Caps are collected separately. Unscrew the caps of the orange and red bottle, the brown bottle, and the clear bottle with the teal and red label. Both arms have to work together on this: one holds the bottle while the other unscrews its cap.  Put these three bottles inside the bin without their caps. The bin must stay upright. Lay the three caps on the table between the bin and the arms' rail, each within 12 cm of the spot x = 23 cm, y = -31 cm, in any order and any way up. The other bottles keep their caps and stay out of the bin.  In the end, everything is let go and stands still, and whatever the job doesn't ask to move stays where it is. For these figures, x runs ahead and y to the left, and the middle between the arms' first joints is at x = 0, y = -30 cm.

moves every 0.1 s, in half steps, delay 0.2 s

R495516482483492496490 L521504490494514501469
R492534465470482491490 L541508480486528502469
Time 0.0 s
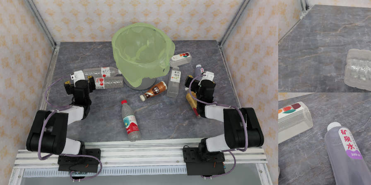C562 R586714389515538591597512479093 L419710383462533586592509538093

R495518445462474488494 L568496462485546504482
R499494436463468486500 L589480450489558505500
R499472428466464486500 L607470438491570506500
R495462426466460486500 L613474433490574508500
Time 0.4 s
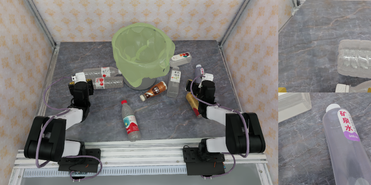C562 R587717382511550586599506484083 L425708378474536589597510524062

R493458422465458488500 L616476425490578510500
R491456415462456488500 L619482420490582510500
R488456406461454490500 L622482412491584513500
R485456399459452493500 L624480406492588514500
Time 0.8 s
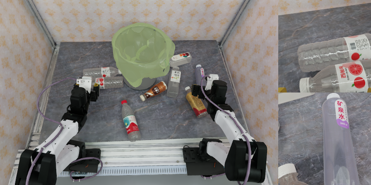C562 R589709372502561579600499498083 L441699369506534594599512490062

R483452391460452494500 L626468400495590514500
R481448384461452497500 L625450397501592513500
R481442387467454499500 L621428399508592510500
R485436392470458501500 L615422398513590509500
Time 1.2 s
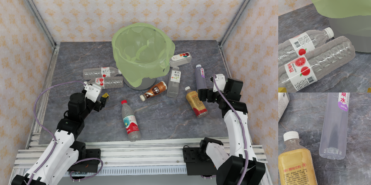C562 R592700360494573568599495514083 L459696356540538583586516451062

R488442419480470501500 L593430416513572506500
R491448443486478502500 L571440433512556504500
R483472461491482506500 L543456457509536501500
R483484476494486505500 L523468474507522500500
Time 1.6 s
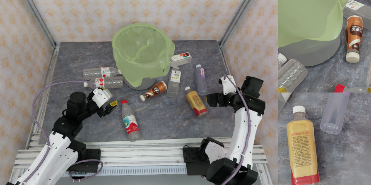C562 R594690349490580559597494525083 L474687345567536565562521425062

R477488484498488506500 L513474482507514500500
R480486491501490506500 L509474487508510499500
R483484493502492504500 L508470489508508499500
R483482496504492505500 L510470490508508499500
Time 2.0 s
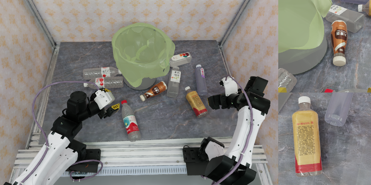C562 R594690346487582556596496527083 L476686343570537561558521421062

R488484496503494502500 L507474493507506497500
R491488499 L506484495506504499500
R495494497 L502494497
R497498498 L501496498
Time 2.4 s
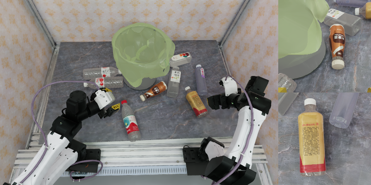C562 R593688346484581556595497530083 L477683342572535560555523420062

hold
hold
hold
hold
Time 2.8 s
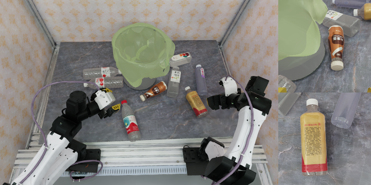C562 R592688346484581556595498531083 L477683342572535560555524420062

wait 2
R508520513500504497500
R512540525497506493500
R504588537490502493500
R497630542483502493500
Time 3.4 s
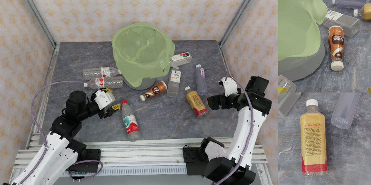C562 R592688346484581556595497532083 L477683342572535560555524420062

R491656545480500493500
R491662548484502491500
R499644536490504490500
R506622523496506492500
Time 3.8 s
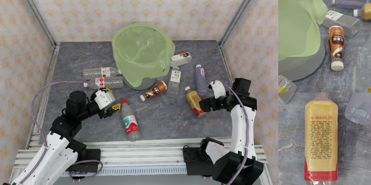C562 R586711349480588543592502538083 L477683342572535560555524420062

R513594519501508491500
R512584514502508494500
R511570505499506494500
R508560499496506495500
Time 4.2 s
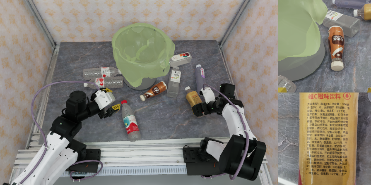C562 R585728350481590539592503538083 L477683342572535560555524420062

R508540499498506496500
R508530499498506496500
R507522497498506496500
R506522495496506495500
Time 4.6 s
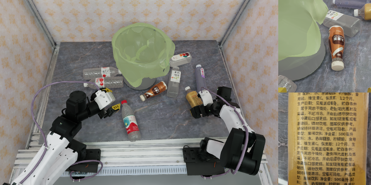C562 R585732350481590539592503538083 L477683342572535560555524420062

R506524492495506497500
R507524490495506497500
R506520492495504497500
R505510496
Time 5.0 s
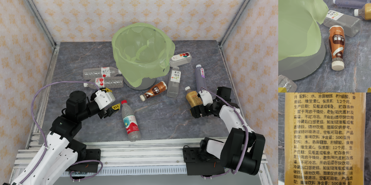C562 R586734350482590539593502537083 L477683342572535560555524420062

R503504500
hold
hold
hold
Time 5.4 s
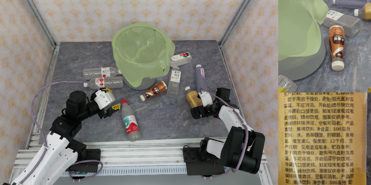C562 R586735350484591539593501536083 L477683342572535560555524420062

hold
hold
R498500499499500502460
R500500500499500502460
R498500499499500502460
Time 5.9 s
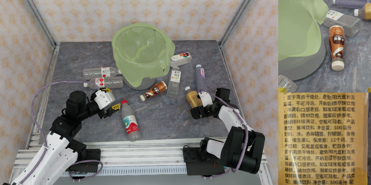C562 R586735350484591539593501536065 L477683342572535560555524420062

R500500500499500502460
R498500499499500502460
R500500500499500502460
R491488484492496504490 L506496499500506500500
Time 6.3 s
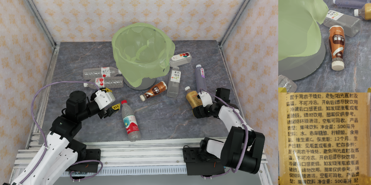C562 R586735350484591539593501536056 L477683342572535560555524420062

R483478469485494507490 L512490501500510500500
R458430476498472513490 L524480504500518503500
R434384486512454521490 L536474508499526504500
R409356507526428526490 L542478513497530505500
R392350522532410527490 L542480513495532507500
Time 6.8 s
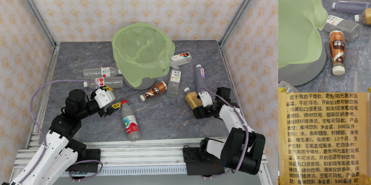C562 R584730347478591535591506541056 L479678343575533558552526418062

R371370520528394527490 L542480510497532505500
R362384516525386527490 L542476510497532505500
R354390517528378527490 L542476510495534504500
R354386520535376527490 L544478511495534504500
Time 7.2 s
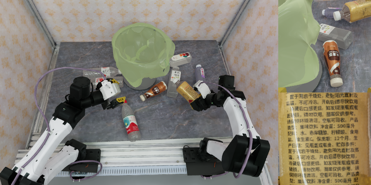C562 R568709355453582533563504578056 L486672347580536548540526412062

R355386523542380527490 L542476513496534502500
R356388524544386528490 L541478514496532502500
R383406518537410524490 L534486511496528502500
R408424514530434521490 L528494509494522501500
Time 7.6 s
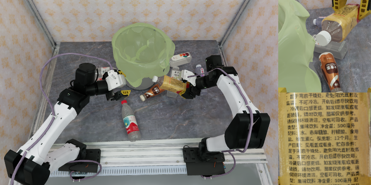C562 R546694364433573513508490599056 L493665352585536537528528408062

R449450493514460515490 L516506499494516501500
R473464483505476513490 L509514494492512501500
R486476478499486509490 L504518491492510501500
R489480478496490509490 L504518491492508501500
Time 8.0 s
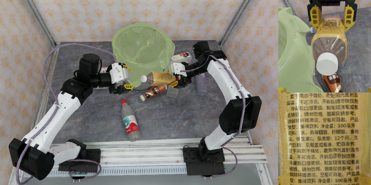C562 R536687368427568504484477596056 L496662354587536533523529407062

R490480483496492509490 L503518492492508501500
R489478485496494509490 L505518493492508501500
R490482486497494508490 L503516495493506500500
R492488490498496506490 L501510496496504499500
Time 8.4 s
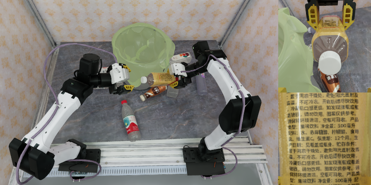C562 R535686367426567502482477596056 L496663354588537530521528406062

R496494492 L500504497
R498498496 L497504500
L497504500
L497506500
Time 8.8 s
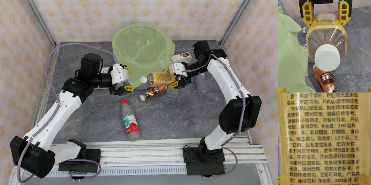C562 R534685366424565500481478596056 L496664353589537528519526405062

L499506502
L500506500
L500506500
L500506500
L500504500
L500504500
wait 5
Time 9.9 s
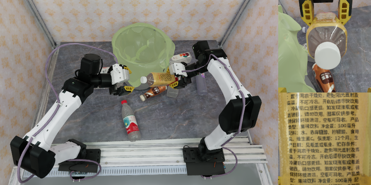C562 R534685366424565500481478596056 L496664353589537528519526405062

L514502505500498503500
L529504508499498504500
L541508514498496506500
L551506521501494506500
L545494526503492502500
L541482531508492499500
L531470532511492495500
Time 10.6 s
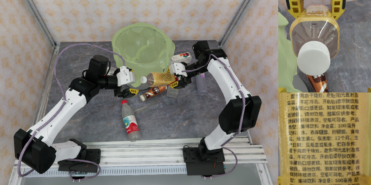C562 R534685366424565500481478596056 L503671352587544524516522404062

L524468529512492494500
L517464524512492494500
L514464522512494494500
L512464518510496492500
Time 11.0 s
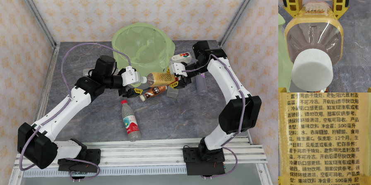C562 R534685366424565500481478596056 L505672354586545526517522404062

L512466518510496492500
L512464518510496492500
L510466517510496492500
L510470514509498494500
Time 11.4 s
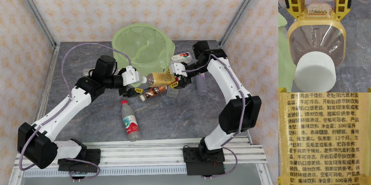C562 R534685365424565500481478596056 L506672355586544527518523404062

L506480509505498496500
L504490505
hold
hold
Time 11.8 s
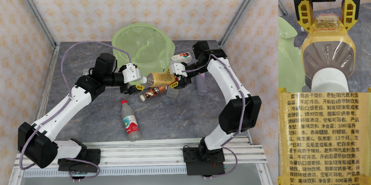C562 R534685365424565499481478596056 L507668356587541529520526405062

hold
L498502499500500500460
L498502499500500500460
L498502499500500500460
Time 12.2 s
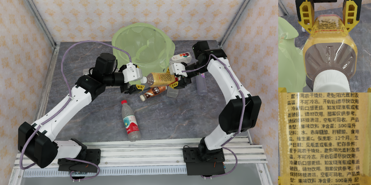C562 R534685365424565499481478596056 L507668357586541529520526405045

L499500502500500500471
L499500502500500500472
L498500499500500500472
L500500500471486489490
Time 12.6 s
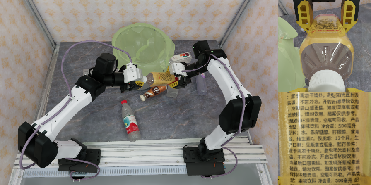C562 R534685366424565500481478596056 L507668356586541529520526405029

L500500500440472480490
L498500499405456468490
L497500500381444461490
L497500500364438457490
L500500500357434454490
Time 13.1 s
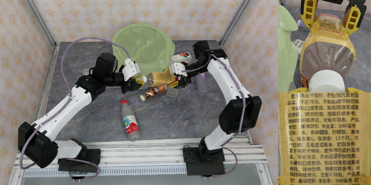C562 R535685366424565501481477595056 L507668357586541529536490407029

L498500499353432451490
L500500497352432450490
L497498498352432450490
L495498497352432450490
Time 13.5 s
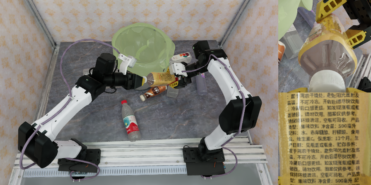C562 R535685366424566501481477595056 L507669357586542529551429452029

L493496495355434453490
R495498497 L495496494360436453490
R493498495 L490492493385448461490
R493498495 L485488490410460469490
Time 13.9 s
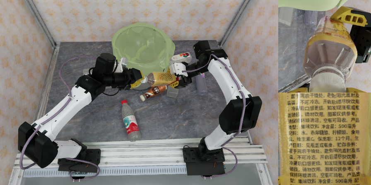C562 R535685366425566501481477595056 L506670356585543529536411526029

R493498495 L479484488442474479490
R493498495 L473482483466486486490
R497498498 L475482487483492493490
L478486490492494497490
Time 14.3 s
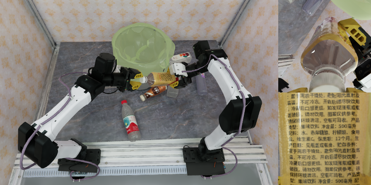C562 R535685366425566501480477595056 L505670355586543527519423561029

R505502503 L482494495496496499490
R507504505 L482494495
R507504505 L482494495
R507504505 L482494495
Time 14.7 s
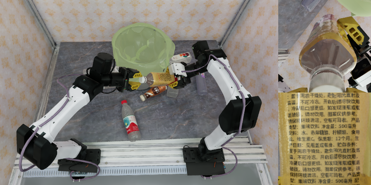C562 R534684365424564500480477595056 L505668354587542527517425563029

R507504505 L486496495
R505504503 L492500497
R503502507 L500504493
R501502508 L502506494
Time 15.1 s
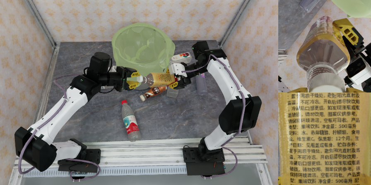C562 R534685364424565498480479596056 L502667355586542529515424564029

R501502508 L501504496
R501502508 L502502497
R501502508
R501502508
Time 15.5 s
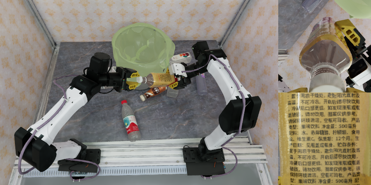C562 R534685364424565498480479596056 L502668354586542528516425565029

R501502508
R513482516514500498490 L483518496499498509490
R526460523527498497490 L467538494495494518490
R532418549543502494490 L456556494492492529490
R534386563556504490490 L451570497490492535490
R520376570558506487490 L462578498490494539490
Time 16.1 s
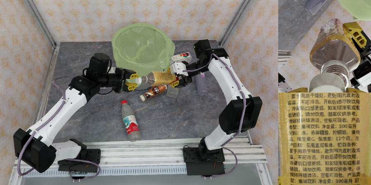C562 R537681369425566506480470593056 L499670353583547529518427566029

R510388570554508482490 L473578496490498539490
R495414577548512477490 L488578496489500541490
R487430586546514473490 L497580498487504542490
R474442594549516468490 L506584495485506546490
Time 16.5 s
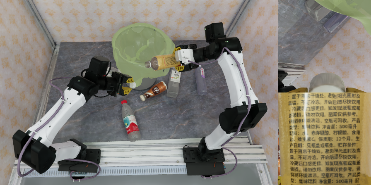C562 R539660381430565530481443580056 L494679352573562530528434570029

R470440609556520466490 L505586493485506546490
R469444625563522456490 L506592492483506552490
R467446638570524449490 L505600489483506556490
R459470635570520439490 L512604486480506560490
